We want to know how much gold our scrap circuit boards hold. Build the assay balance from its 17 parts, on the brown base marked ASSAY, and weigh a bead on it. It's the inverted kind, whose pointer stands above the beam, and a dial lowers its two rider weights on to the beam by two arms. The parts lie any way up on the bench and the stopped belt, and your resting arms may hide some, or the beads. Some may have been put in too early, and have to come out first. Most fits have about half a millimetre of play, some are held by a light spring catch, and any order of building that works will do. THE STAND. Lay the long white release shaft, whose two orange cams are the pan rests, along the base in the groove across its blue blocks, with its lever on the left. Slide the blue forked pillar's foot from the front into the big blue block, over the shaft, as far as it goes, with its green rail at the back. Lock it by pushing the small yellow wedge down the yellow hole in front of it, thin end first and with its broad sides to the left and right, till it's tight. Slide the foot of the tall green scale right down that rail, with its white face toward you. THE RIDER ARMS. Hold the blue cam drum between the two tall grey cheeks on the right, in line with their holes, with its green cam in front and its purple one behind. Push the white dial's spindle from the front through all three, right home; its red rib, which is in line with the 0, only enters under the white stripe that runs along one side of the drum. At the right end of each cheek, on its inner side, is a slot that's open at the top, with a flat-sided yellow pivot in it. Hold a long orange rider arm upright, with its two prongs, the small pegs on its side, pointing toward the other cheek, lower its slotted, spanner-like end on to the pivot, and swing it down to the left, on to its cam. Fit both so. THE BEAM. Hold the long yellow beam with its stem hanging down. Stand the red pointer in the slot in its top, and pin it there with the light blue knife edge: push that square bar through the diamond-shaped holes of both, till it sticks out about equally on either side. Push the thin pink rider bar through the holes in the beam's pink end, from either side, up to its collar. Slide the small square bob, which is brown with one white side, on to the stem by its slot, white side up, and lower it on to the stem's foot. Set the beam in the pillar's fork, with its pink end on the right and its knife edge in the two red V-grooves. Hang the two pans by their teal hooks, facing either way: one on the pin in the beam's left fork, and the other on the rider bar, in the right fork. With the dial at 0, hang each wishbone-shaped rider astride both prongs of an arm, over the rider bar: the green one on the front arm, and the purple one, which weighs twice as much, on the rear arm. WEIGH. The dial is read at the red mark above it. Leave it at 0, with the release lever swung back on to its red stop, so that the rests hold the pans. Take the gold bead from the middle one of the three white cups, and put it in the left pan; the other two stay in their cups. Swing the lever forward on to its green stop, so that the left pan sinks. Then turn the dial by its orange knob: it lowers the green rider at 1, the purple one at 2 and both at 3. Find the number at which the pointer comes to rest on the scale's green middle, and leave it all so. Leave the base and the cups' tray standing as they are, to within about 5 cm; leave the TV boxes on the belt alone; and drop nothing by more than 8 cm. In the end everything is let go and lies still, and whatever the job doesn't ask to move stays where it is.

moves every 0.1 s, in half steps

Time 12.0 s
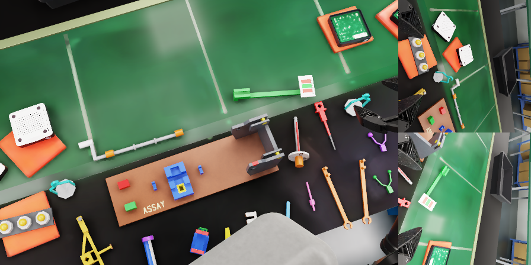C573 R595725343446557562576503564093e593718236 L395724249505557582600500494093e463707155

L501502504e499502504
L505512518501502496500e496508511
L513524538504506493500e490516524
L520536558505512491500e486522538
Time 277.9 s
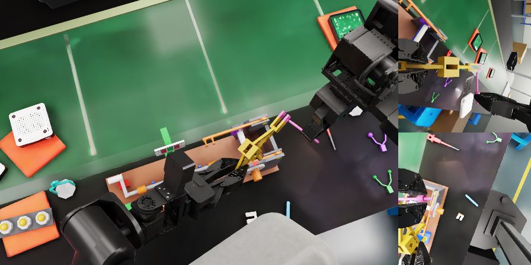C573 R558705309491598481422481440011e626639291 L526720299575543549564470429008e436714205

hold
hold
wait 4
R497502501
R497502503
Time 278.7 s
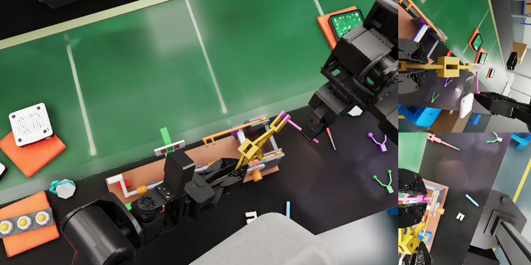C573 R557705309491598480422481440011e626639291 L526720299575543549564470429008e436714205

R499502504
R499502504
R497502503
R496502505
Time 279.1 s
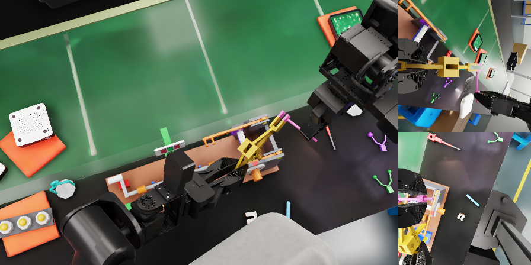C573 R557705310491598480422480440011e625639292 L525720299575543550564470429008e436714205

R496502505
R494502506e492488506
R496504505e492488506
R499502504
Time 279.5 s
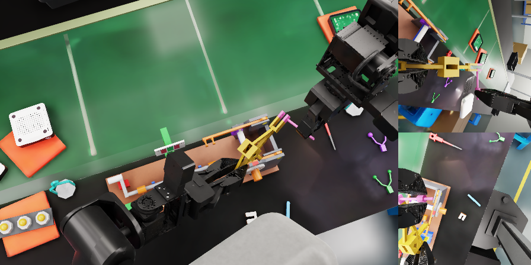C573 R556706311490598480422480440011e624638293 L525720299575544549564470429008e436714205

R496502505
R496502505
R496502505
R496504505
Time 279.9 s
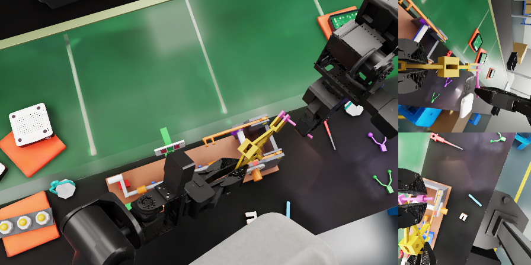C573 R555706312491598480422480440011e623638293 L525720299575543549564470429008e436714205

R497504503
R497502503
R500500500
R500500500
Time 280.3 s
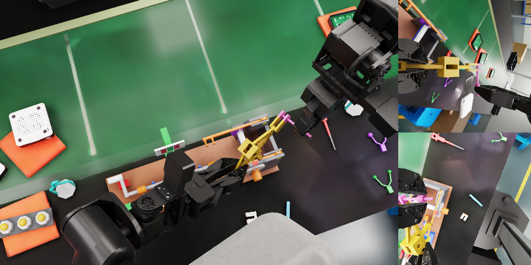C573 R555706312491598481422481440011e623638294 L525720299575543549564470429008e436714205

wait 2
R500502500503500503490
R500502500505502506490
R499502502
R496504505
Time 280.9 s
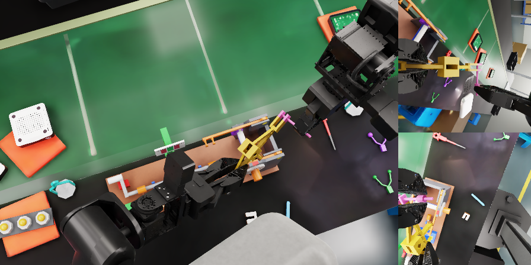C573 R554706313488598482422480440011e624638293 L525720299575543550564470429008e436714205

R496504505
R496502505
R496504507
R496504505
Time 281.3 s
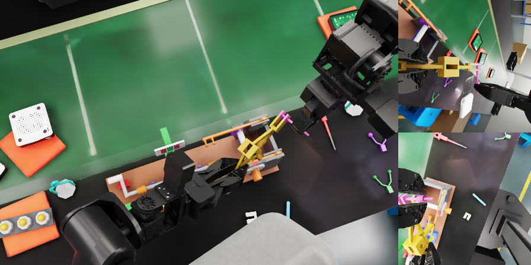C573 R554707313488598482422480440011e623638293 L525720299575543550564470429008e436714205

R496504505
R496504507
R496502505
R496502505
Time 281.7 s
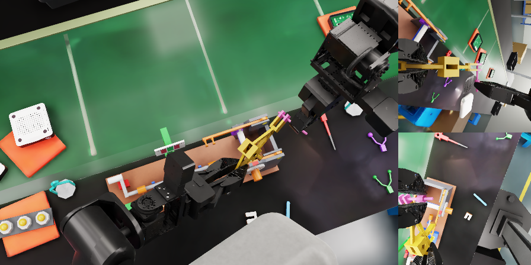C573 R553707314488598482422480440011e622638294 L525720299575543550564470429008e436714205

R496504507
R496504505
R496502505
R496504507
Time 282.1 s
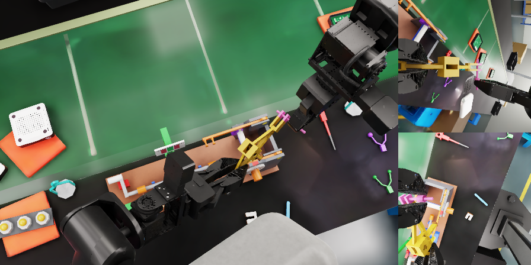C573 R552708315488598482422480440011e621639295 L525720299575543550564470429008e436714205

R496504505
R496502505
R496504507
R496502507
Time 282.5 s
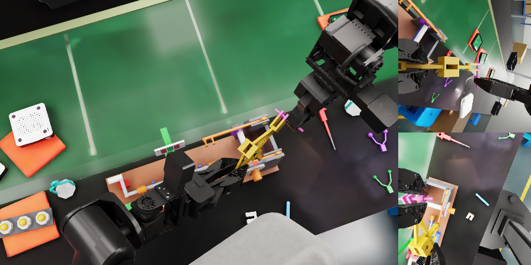C573 R551708316488598482422480440011e620639296 L525720299575543550564470429008e436714205

R496502505
R494504506
R496504505
R496502505
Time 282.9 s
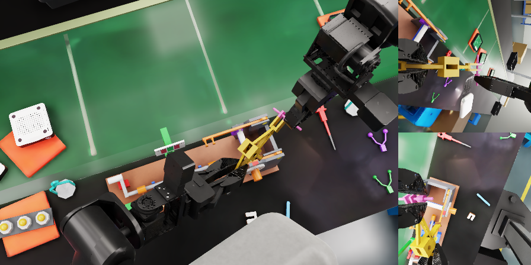C573 R550708317488598482422480440011e619639296 L525720299575543549564470429008e436714205

R496502507
R496502505
R496504507
R493504508
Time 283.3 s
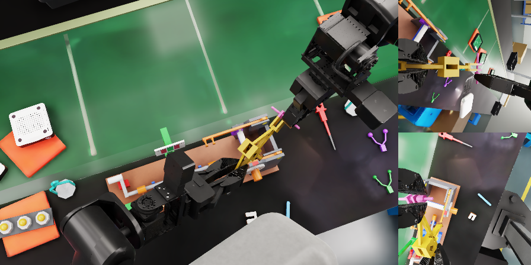C573 R550709318488598482422480440011e618639297 L525720299575543549564470429008e436714205

R496502505
hold
hold
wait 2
R499500502501498503517
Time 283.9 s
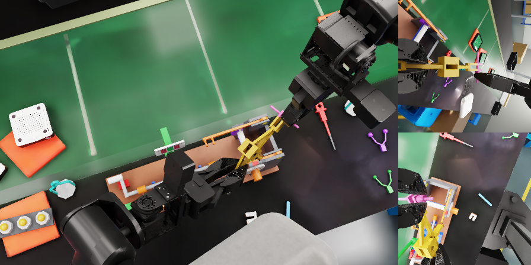C573 R549709318488598483423480440012e618639297 L525720299575543549564470429008e436714205

R499500502502500501517
R500500500500502500514
R501500498500500500506
hold
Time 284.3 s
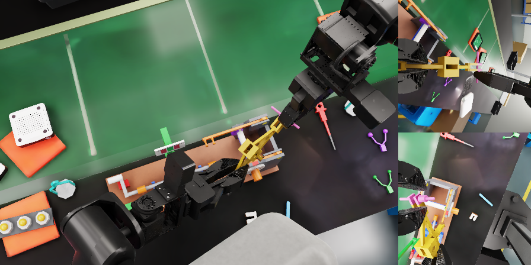C573 R549709318488598483422480440027e618639297 L526720299576543549564469429008e436714205

hold
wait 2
R501492503
R503484503
R503478505
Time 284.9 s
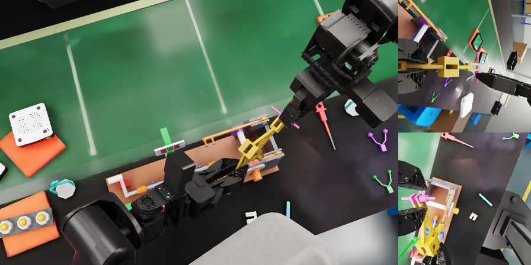C573 R549707318488598483423480440027e618638297 L526720299576543549564469429008e436714205

R505474506
R504472508
R502472507
R501460504
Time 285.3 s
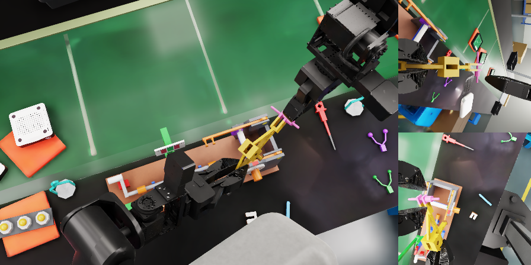C573 R550702320488598483422480440027e618636297 L526720299575543549564469429008e436714205

R499450502
R499446502
R499446502
R499468504
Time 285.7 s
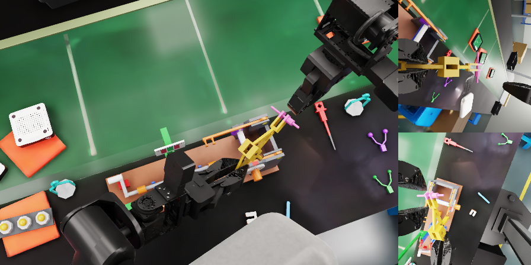C573 R550690320487598483422480440027e617630296 L526720299575543549564469429008e436714205

R499492504
hold
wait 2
R498506493496502501500e502506501
R495520475484508505500e511522497
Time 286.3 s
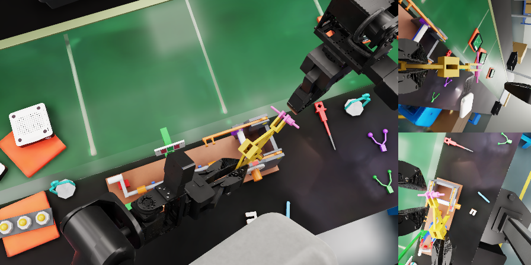C573 R550690319487598482422479441027e617629296 L526720299575543549564469429008e436714205

R492538451469520511500e528542490
R492552431457530516500e543558478
R491556420449538518500e552566466
R492554418444546518500e558568453
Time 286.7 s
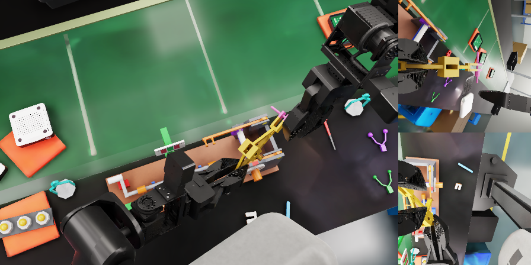C573 R547700305467584457416454473027e626641291 L526720299575543549564469429008e436714205

R493550422441554515500e563562438
R500546433440560511500e564548428
R506544445446560506500e560532422
R516542461452560500500e554516418
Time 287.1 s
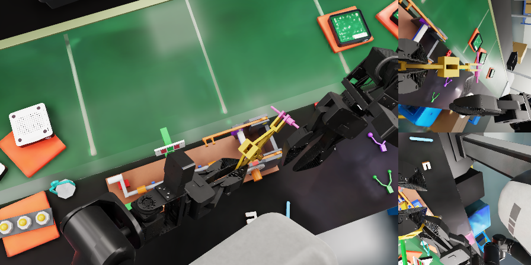C573 R546708294443563448419447524027e637650278 L526720299575543549564469429008e436714205

R523542472455556497500e546500424
R530542478463550493500e535486433
R530538484472542489500e528480444
R524528489480530492500e519480458
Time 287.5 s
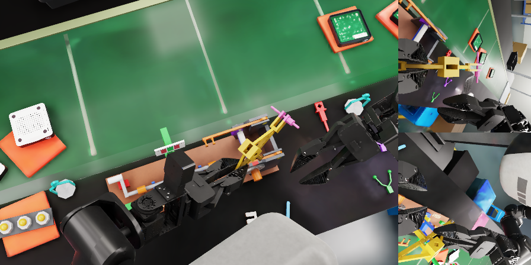C573 R552717291426553458435463567027e646648264 L526720299575543549564469429008e436714205

R518518491487518494500e509486478
R508508494494508498500e505492491
hold
hold
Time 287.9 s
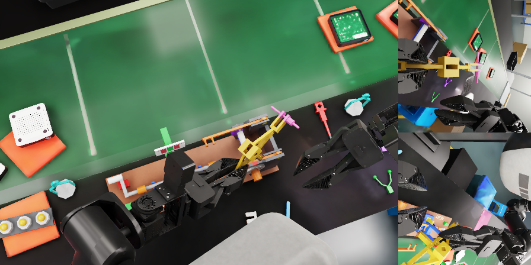C573 R553719289425553460438467571027e647647262 L526720299575543549564469429008e436714205

hold
hold
R495510503498504499500e499504504
R483542507489512501500e493516517
R469588505479522500500e484538533
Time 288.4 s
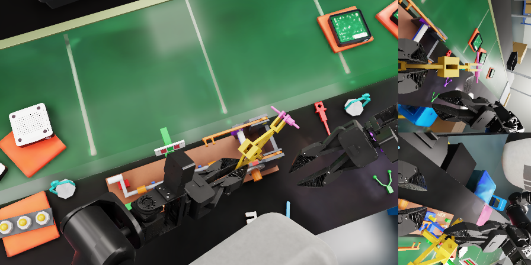C573 R550724292422550464444469577027e645650264 L526720299575543549564469429008e436714205

R464630495473532498500e478556537
R465662479470538495500e474574530
R473682458469540492500e472588515
R484682436470540489500e473594498
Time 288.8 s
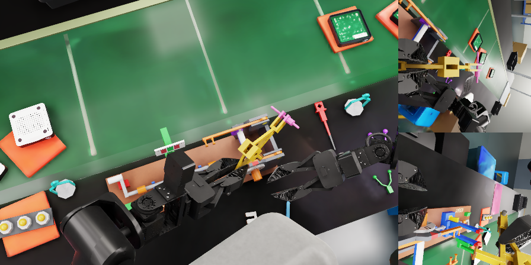C573 R543752291415547477466484593027e641662269 L526720299575543549564469429008e436714205

R496668424474536488500e478584485
R502630427482528490500e481568480
R504582445488516492500e488542484
R504532474495504496500e496516492
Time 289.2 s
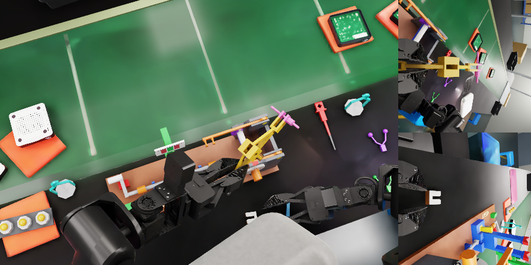C573 R543779278415551488486499599027e637676266 L526720299575543549564469429008e436714205

R500506492
hold
hold
hold
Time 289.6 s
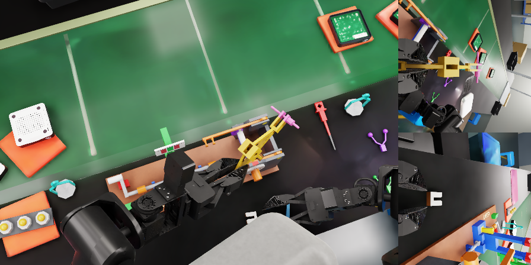C573 R543779278415551488486499599027e637676266 L526720299575543549564469429008e436714205

R494502498498500499517
R492504498498500499517
R488502498499500502512
R489502501500500500505
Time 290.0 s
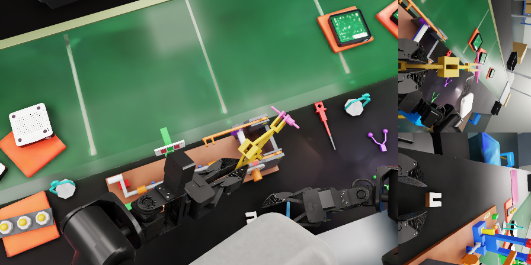C573 R542780277415551488486500599042e637677266 L526720299575543549564469429008e436714205

R491504501
R489502501
R487502500
R489502501
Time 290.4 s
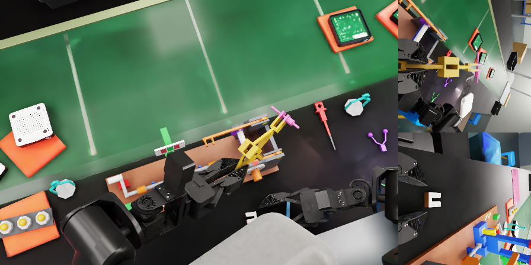C573 R541781277415551488486500599044e636678266 L526720299575543549564469429008e436714205

R489502501
R489502501
R489504501
R489504501
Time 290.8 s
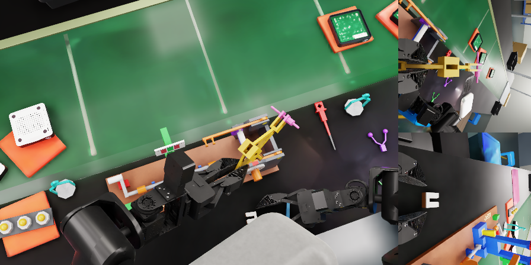C573 R539782276415551488486500599044e635679266 L526720299575543549564469429008e436714205

R491504503
R491504503
R491504503
R491504501
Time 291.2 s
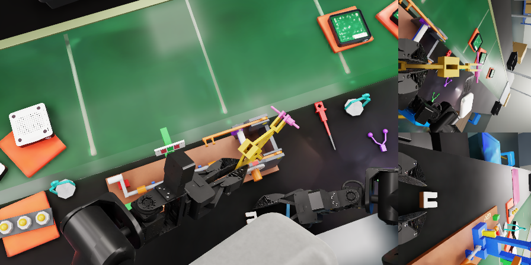C573 R537783276415551488486500599044e635680267 L526720299575543549564469429008e436714205

R493504502
R491504501
R493502502
R495500503
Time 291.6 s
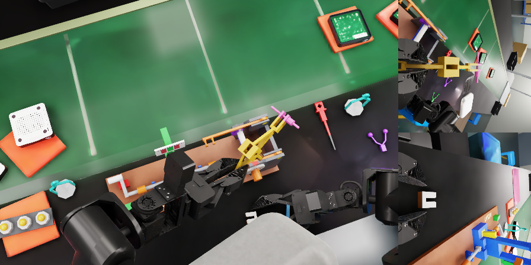C573 R536783276415551488486500599044e634681267 L526720299575543549564469429008e436714205

hold
hold
hold
hold
hold
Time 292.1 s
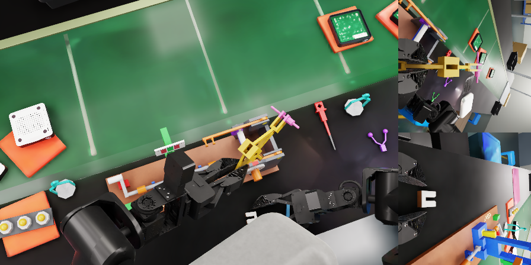C573 R536783276415551488486500599044e634681267 L526720299575543549564469429008e436714205

R500500500500500500470
R500500500500500500470
R500500500500500500478
R500500500500500500487
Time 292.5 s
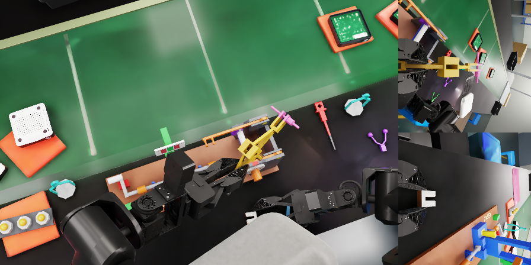C573 R536783277415551488486500599028e634681267 L526720299575543549564469429008e436714205

R500500500500500500487
R500500500500500500487
R500492500
R500484500
R502460501
R501442503
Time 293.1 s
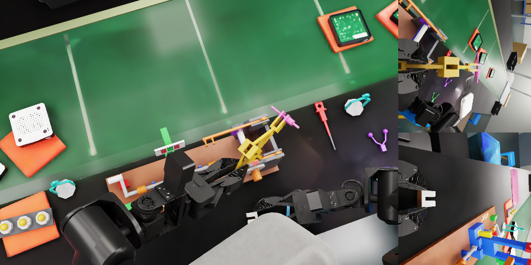C573 R536779276415552488486500599028e636677267 L526720299575543549564469429008e436714205

R499432504
R499432502
R499458502
R499486502
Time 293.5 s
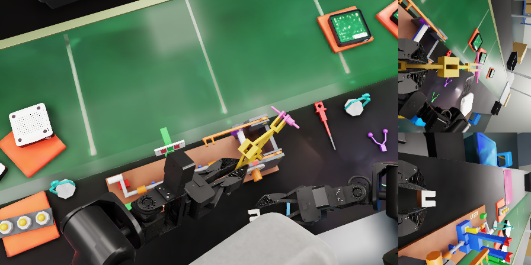C573 R536769277415551488486500599028e640669266 L526720299575543549564469429008e436714206

hold
hold
L500498500e498500499
L503492505504504499493e495498503
L508482509511508499493e489494509
